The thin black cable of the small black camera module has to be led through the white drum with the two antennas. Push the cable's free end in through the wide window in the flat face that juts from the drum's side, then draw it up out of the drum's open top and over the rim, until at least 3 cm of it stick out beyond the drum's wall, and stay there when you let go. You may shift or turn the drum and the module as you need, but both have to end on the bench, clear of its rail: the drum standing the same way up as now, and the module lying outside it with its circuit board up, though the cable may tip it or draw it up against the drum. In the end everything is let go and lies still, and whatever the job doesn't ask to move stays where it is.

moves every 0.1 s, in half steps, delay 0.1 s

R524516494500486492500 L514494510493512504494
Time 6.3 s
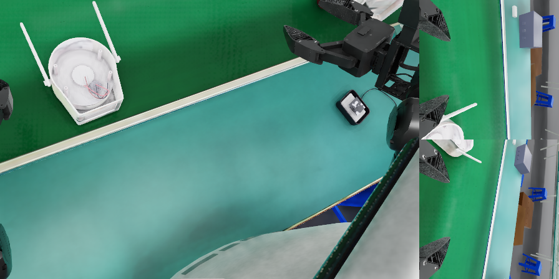C569 R587641336449557565578498563092e625632222 L450677303482559579597497525093e487636176

R551532488498474483500 L528490520486524507494
R551530493497486487500 L519482521492518506495
R550530492497484487500 L519482521492518508492
R552534489498472483500e576460493 L530488520483526508494e430486540
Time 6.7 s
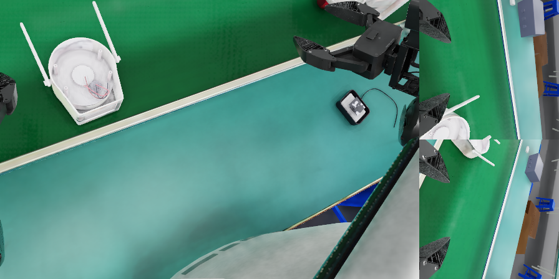C569 R593645334444561556566492575092e633629220 L455677306490565575599502512087e479635180

R550530492497484487500e566464494 L517482521490518506495e442486533
R552530491497484487500 L513482520492518508492
R555534487498474483500 L529492518485526509494
R550528492497484487500 L520488520490518506495
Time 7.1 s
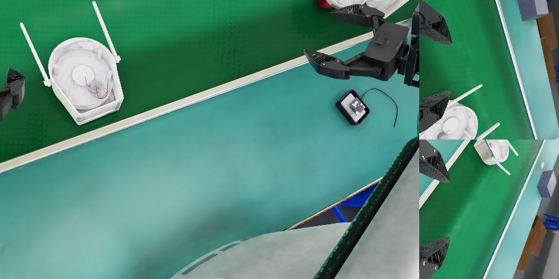C569 R603651332443568546551486585092e644623220 L461674309499571570600507495079e469633187

R548528492497482487500 L518488519490518508492
R552534489498472483500 L528492520483524508493
R547528493497484487500 L518486519490518506495
R546528491497484489500 L518488519492518508492
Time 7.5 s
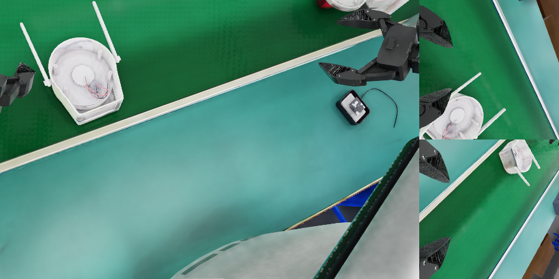C569 R612657330444574537538483591092e652617222 L465671313504576565598510482072e460628197

R553532487498472483500 L527496517485526509494
R548526492497484487500 L520492518490518506495
R546526491497484487500 L514494518490518508492
R553534487498472483500 L527500517483524508494e459448564
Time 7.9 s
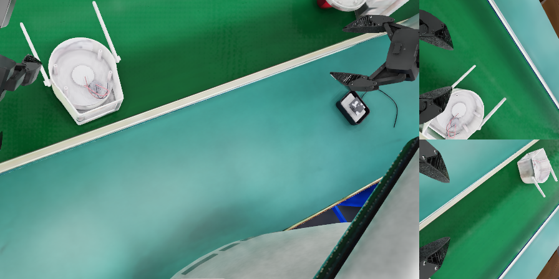C569 R620662328445579528521481596092e657613224 L470672316510582557594511467065e454622207

R545526493497482487500 L514494518490518508495
R548526492497484487500 L508494518489518510493
R555532487498474483500 L522500518483524508495
R544528491497482489500 L516496517490518508500
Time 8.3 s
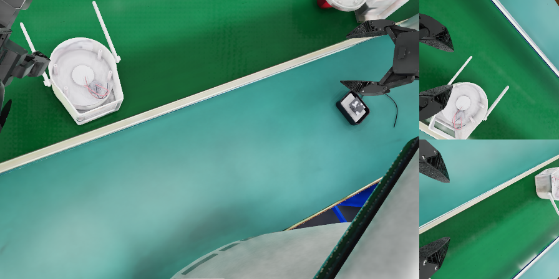C569 R630667326450585518502480598092e661608228 L475671319515588546587511451058e449614217

R542528490497482489500 L516498519492518508494
R551534486498474483500 L528504520485524509495
R541526492497482487500 L518498519490518508500
R542528490497482489500 L518500519490518508493
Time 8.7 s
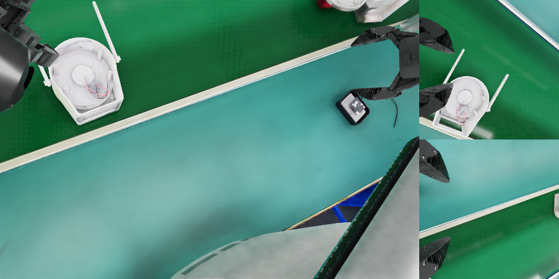C569 R638673325456589511487482598092e665604234 L479671322516591538579511440053e447605228

R552534489498472485500 L524506519485524509494
R541524494499482487500 L520500520492518508500e504452549
R541524494499482487500 L518502519490518508494e510450548
R552532489498474483500 L522508520485524509495
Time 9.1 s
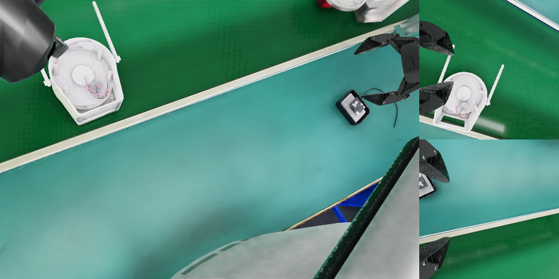C569 R647678322463593503470484594092e667600239 L484672325517595527570508429047e449597237

R541524494497484487500 L515502520492518508500
R539524493499482489500 L516504519490518508494
R552532491498472485500 L522508520485524509495
R543524494497482487500 L520502520492518508500
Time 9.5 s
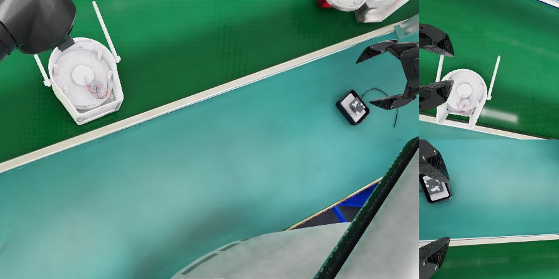C569 R657684320473596497453490588092e668597246 L489673329516597516557504418041e454590246

R536520497499484489500 L513504516492516508493
R537524493499480489500 L515506514488518507494
R541522494499482487500 L520502518490518508500
R523512498500490494500 L509500513495510505500
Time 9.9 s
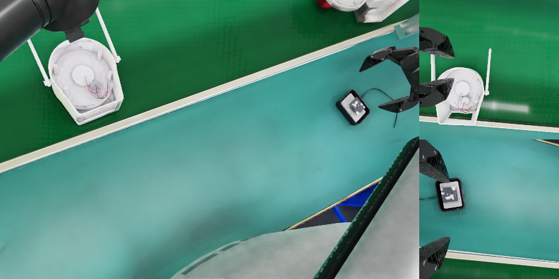C569 R664688319481598493442495581092e669594252 L493674331514599507547500412035e461585252

R517510496499490496500 L499500506
R519512497500490494500 L495500503
R519512497500490494500
R515508500499492496500
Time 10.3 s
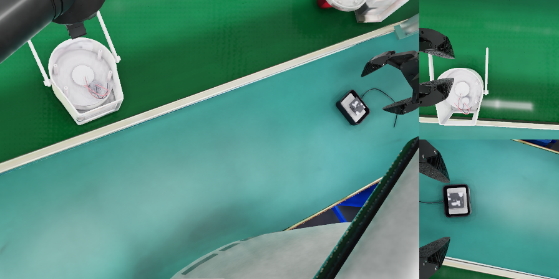C569 R668691318485599491436497577092e669593255 L493674332513599506546499411035e464584254

R512506501499494496500
R510506501501494496500
R511506499501494496500
R511504499499494496500
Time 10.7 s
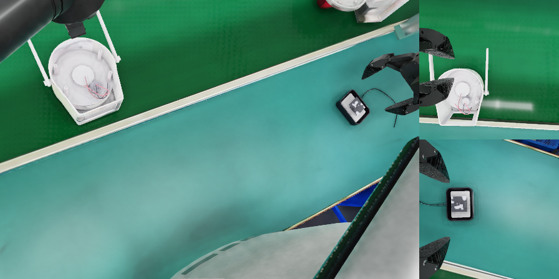C569 R670692318488599491433499574092e668592257 L493674332513599506546500411035e464584254

R508504500
R506504501500496498500
R504502501
hold
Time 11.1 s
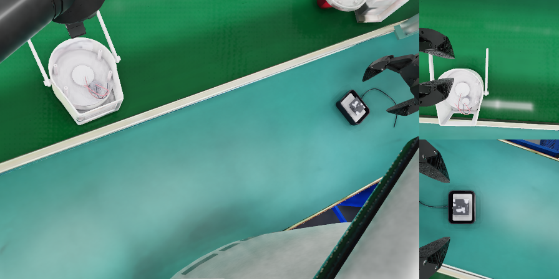C569 R672693317490599490431500573092e668592258 L493674332513599506546500411035e464584254

hold
hold
R499522496 L499530498
R498544491500502500500 L495560497
R497554487 L495578488
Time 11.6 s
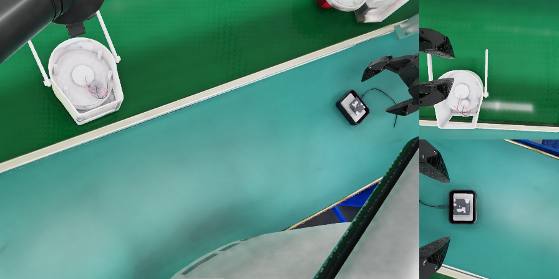C569 R672697317490599491431500573092e667593259 L492679333513599507545500411035e465586254

R498550491 L497570489
R497534495500502502500 L498550493
R497530497 L499540496
R499530498 L499536498
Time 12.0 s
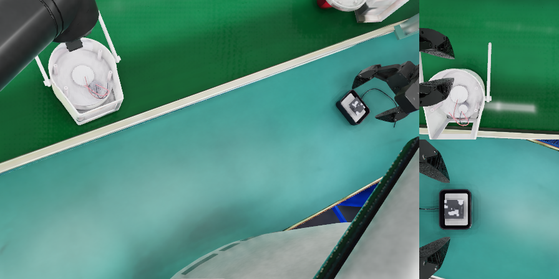C569 R672704316490599491432500574092e665596261 L491689332513599507545500411035e468591254

R497530497 L501534494
R496518499 L501522494
R496514501 L501518496
R498514501 L500518498
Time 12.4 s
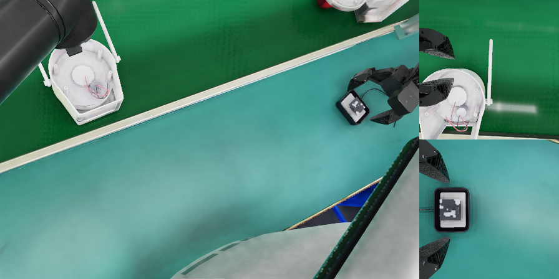C569 R672708315490599490432500574092e663598263 L491693331513599506545500411035e470594254

R496516499 L501518496
R496514499 L501516496
R496512499 L500516498
R498512500 L501516496
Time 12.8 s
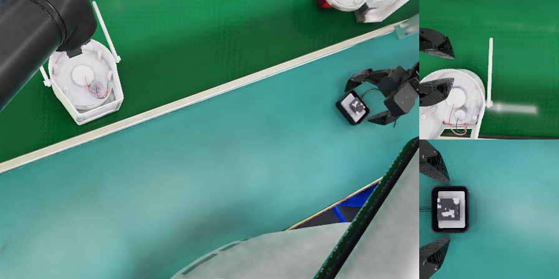C569 R672711316490599490432500574092e661599265 L491696332513599506545500411035e472595254

R498512500 L501516496
R496510499 L501512496
R496506499500500500478 L501508496500498500466
R498502500500500500478 L500504498500498500466
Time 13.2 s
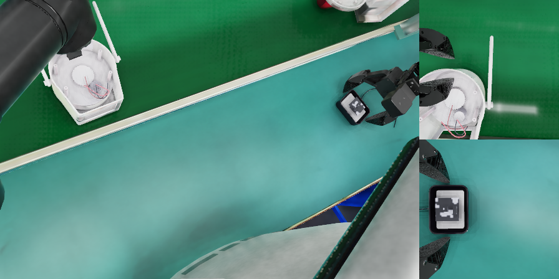C569 R672712316490599490432500574090e660600266 L491698332512599507546500411027e473596254

R499502498500500500481 L503504497500500500474
R499502498500500500488 L502502499500500500492
R499502498500500500488
R499502498500500500488
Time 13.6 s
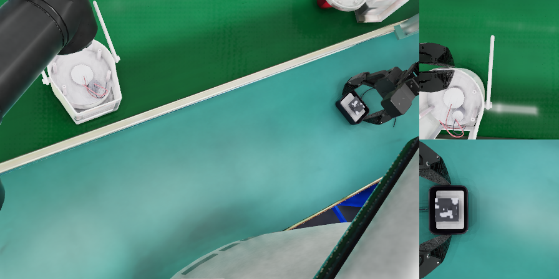C569 R672712316490599491432500574083e660600266 L491698331512599507546500411004e473596254

hold
hold
hold
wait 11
R499476498498508500490 L500476498
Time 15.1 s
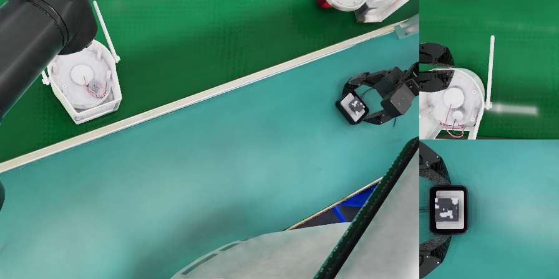C569 R672713316490599491432500574083e661600264 L491698331512599507546500411004e472595253

R499450498498516500490 L500450498
R494446500502520500490 L500434500
R485454500502520499490 L500432500
R462472494500526500490 L510452478500486498497
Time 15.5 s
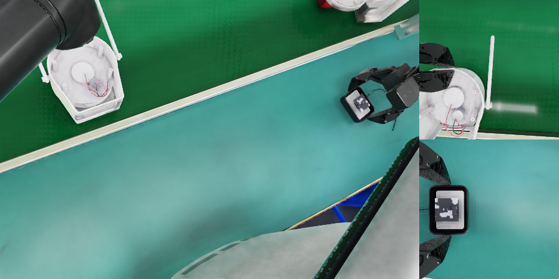C569 R669704315489599492444501583083e665599254 L492689330512599506546500411004e467593252

R448484495500534500490 L516468461500472498497
R436492494502536500490 L529484443500468498497
R431494495504534501490 L535492435500466498497
R431494497502534500490 L538496431499466496497
